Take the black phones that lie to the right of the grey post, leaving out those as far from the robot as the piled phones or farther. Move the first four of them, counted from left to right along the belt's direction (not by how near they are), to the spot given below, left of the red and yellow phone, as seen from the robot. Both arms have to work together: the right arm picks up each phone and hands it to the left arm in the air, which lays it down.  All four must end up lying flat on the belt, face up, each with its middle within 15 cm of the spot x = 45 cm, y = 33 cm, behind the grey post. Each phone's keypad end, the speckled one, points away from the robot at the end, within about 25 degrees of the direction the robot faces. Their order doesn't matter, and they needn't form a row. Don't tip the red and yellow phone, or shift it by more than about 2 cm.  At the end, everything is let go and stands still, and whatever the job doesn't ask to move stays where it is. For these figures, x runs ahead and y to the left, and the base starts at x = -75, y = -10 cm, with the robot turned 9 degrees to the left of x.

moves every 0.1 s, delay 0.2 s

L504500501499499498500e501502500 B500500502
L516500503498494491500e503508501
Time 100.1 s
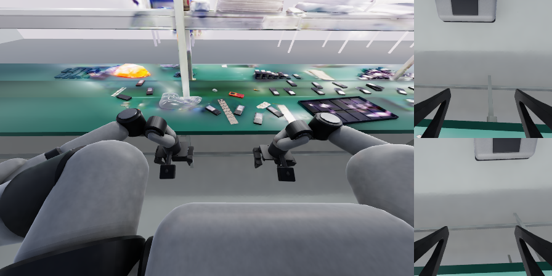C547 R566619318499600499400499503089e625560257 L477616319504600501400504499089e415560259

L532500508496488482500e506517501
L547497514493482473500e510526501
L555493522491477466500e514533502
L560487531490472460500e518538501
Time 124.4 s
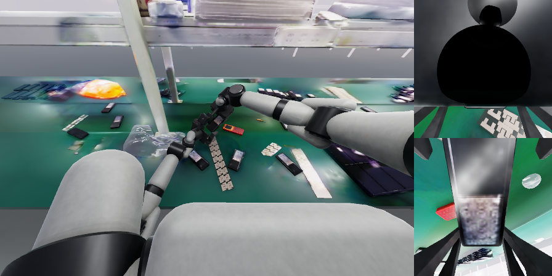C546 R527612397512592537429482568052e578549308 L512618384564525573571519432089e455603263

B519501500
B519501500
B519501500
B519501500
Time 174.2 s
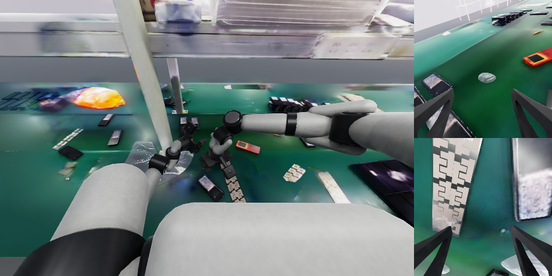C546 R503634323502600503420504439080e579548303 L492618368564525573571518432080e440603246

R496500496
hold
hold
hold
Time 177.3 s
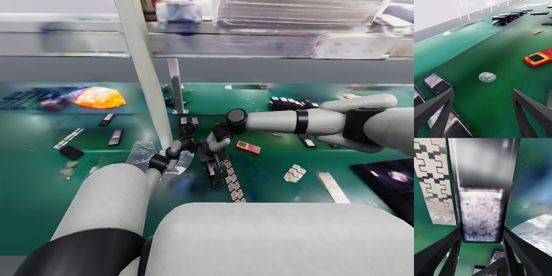C546 R504624331497599512404500471052e585542301 L492618368564525573571518432080e440603246

R517481521505519502490
R520485524505518501490
R522490525504516501490
R523494527504515501490
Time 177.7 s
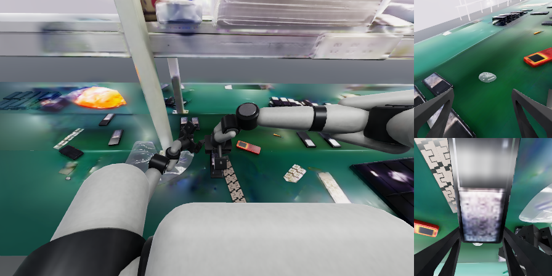C546 R510617340498598520400498497052e591539297 L492618368564525573571518432080e440603246

R524496529504515501490
R524498530503514501490
R525499531503515502490
R524499530503515502490
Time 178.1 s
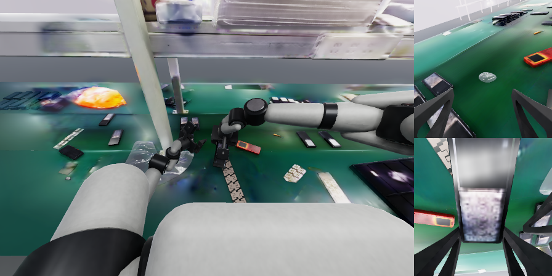C546 R518614350501597526401497517052e594537295 L492618368564525573571518432080e440603246

R523499529503514502490
R523499530504514502490
R523499530504515502490
R523499530504514502490
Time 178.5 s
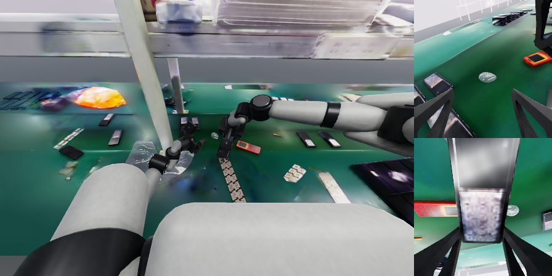C546 R528613362504595530407493536052e595538295 L492618368564525573571518432080e440603246

R523498530503514502490
R522498530503514503490
R520498529504514503490
R516499527504513502490
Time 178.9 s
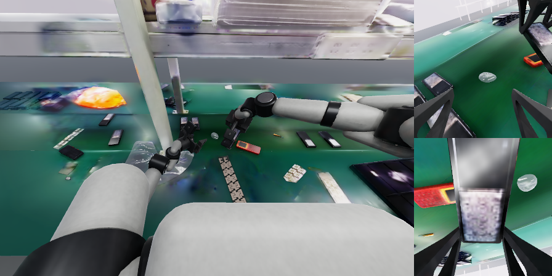C546 R538613375509594533416489553052e595540295 L492618368564525573571518432080e440603246

R511499526503511502490
R497499523502507501490
R487499519501505501490
R473500513
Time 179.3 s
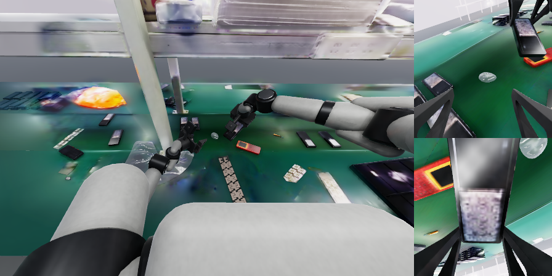C546 R544612385512593536427484566052e592542297 L492618368564525573571518432080e440603246

R469499512
R469499512
R473498510
R480499507
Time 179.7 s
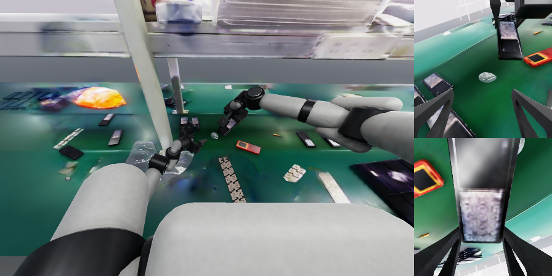C546 R535612391512592536429482568052e584545302 L492618368564525573571518432080e440603246

R485500506
R488500506
R488500504
R489499503
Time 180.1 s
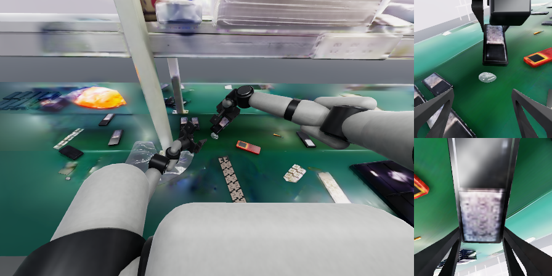C546 R527612394512592537429482568052e577547305 L492618368564525573571518432080e440603246

R492499503
R496499502
R496500501
R496500502
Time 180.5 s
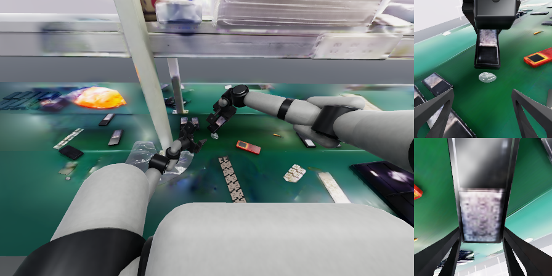C546 R523612396511592537429482568052e574547307 L492618368564525573571518432080e440603246

R496500502
R496499502
R496499501
R498499501
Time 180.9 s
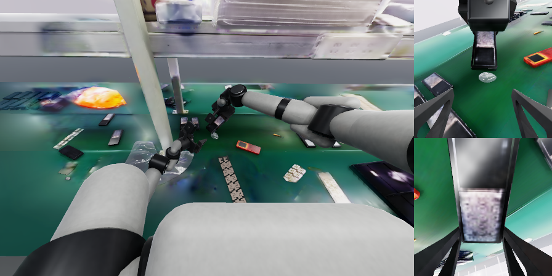C546 R521612396511592537429482568052e572547307 L492618368564525573571518432080e440603246

hold
hold
hold
hold
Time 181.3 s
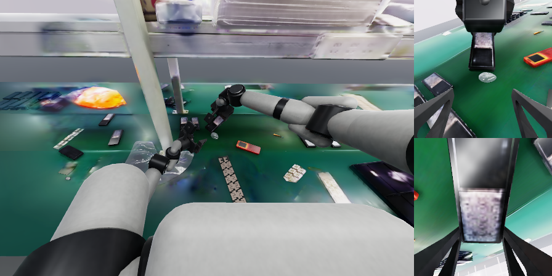C546 R521612397512592537429482568052e571548308 L492618368564525573571518432080e440603246

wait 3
L503500503
L506500506
L512501512
L516500517501499501500
L517499520
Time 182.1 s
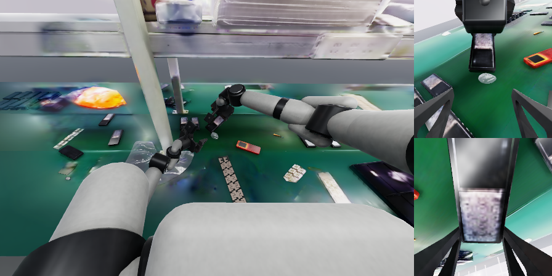C546 R521612397512592536429482568052e571548308 L493618370564525572571518431080e440603248

L515498519
L513499516
L508500510
L507501508
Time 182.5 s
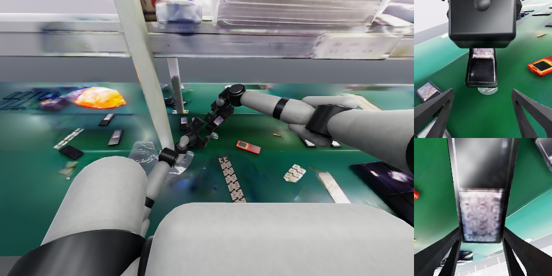C546 R521612397512592536429482568052e571548308 L499618376564524573571519432080e444603255

L506503508
L507502508
L506500507
L505500506
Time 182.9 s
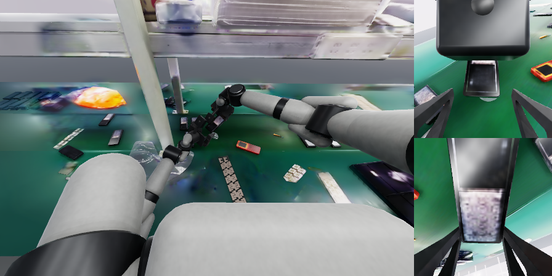C546 R521612397512592536429482568052e571548308 L502618379564524573571519432080e446604258

L504501504
L503502504
L504502504
L505502505
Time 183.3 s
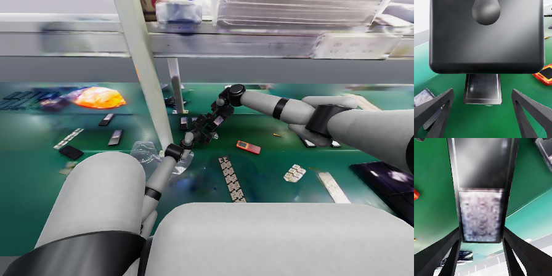C546 R521612397512592536429482568052e571548308 L504618381564524573571519432080e447603260

L504501504
L502501502
hold
hold
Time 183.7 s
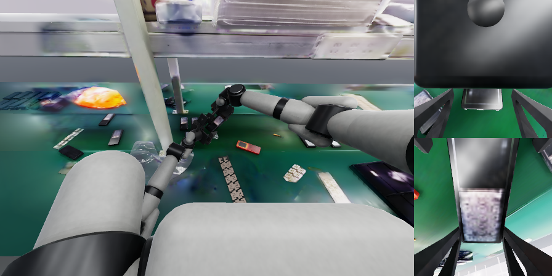C546 R521612397512592536429482568052e571548308 L505618382564524573571518432080e448603261

hold
hold
hold
hold
hold
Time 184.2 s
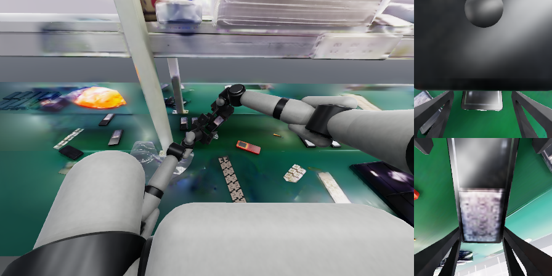C546 R521612397512592536429482568052e571548308 L505618382564524573571519432080e449603261

hold
L500500500500500500460
L500500500500500500460
L500500500500500500467
L500500500500500500482
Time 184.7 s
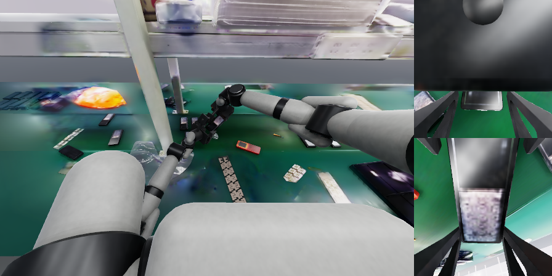C546 R521612397512592536429482568052e571548308 L505618382563525573571519432060e449603262

L500500500500500500482
L500500500500500500482
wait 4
R500500500500500500529
R500500500500500500529
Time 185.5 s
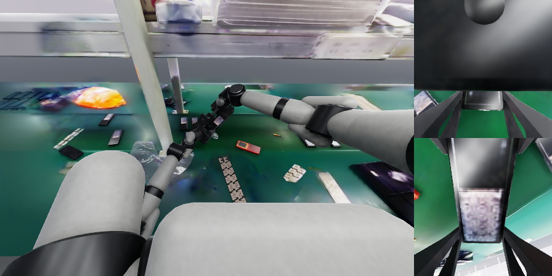C546 R521612397512592536429483568052e571548308 L505618382563525573571519432052e449603262

R500500500500500500524
R500500500500500500505
hold
hold
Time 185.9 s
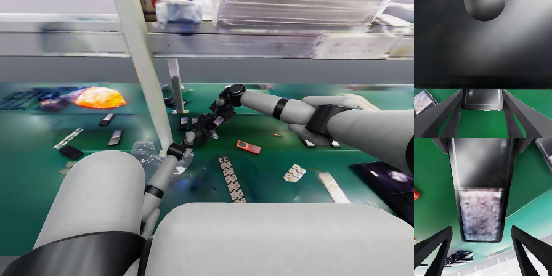C546 R521612397512592536429483568079e571547308 L505618382563525573571519432052e449603262

hold
R505495504
R510490508
R518483514
R522477517
R521473512
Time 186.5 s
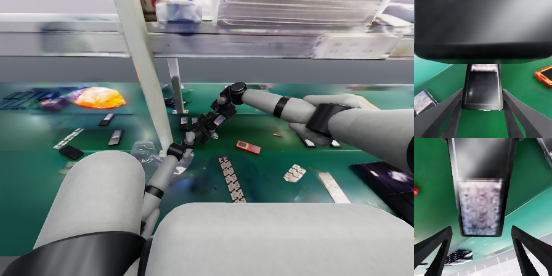C546 R523610399512592536428483568079e571546308 L505618382563525573571519432052e449603262

R515472505
R508483501
R501492500
R499499498
